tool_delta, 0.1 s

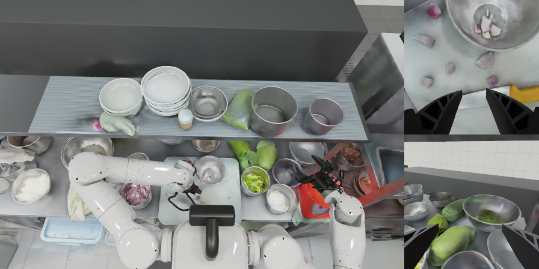R 460 993 433, -34 25 91, 93 -3 36, 89. L -43 1128 351, 9 99 12, 88 -2 -47, 44. Camera 1244, 1 87 49, 100 -2 0

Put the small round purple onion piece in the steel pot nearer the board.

R500500500500500500499 L497541517502492506499
